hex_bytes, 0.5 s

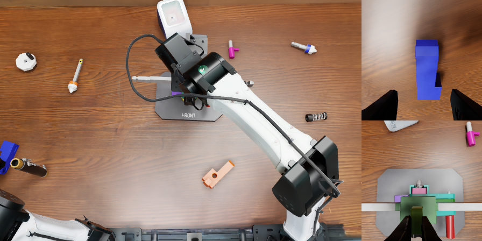R 27 717 358, 1 87 50, 100 1 -4, 10. L -513 825 153, 7 97 24, -96 0 29, 50. Camera 896, 0 95 31, 100 0 0

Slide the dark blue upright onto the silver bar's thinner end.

7BA7F9885800800800FFF8008008008008008007D8
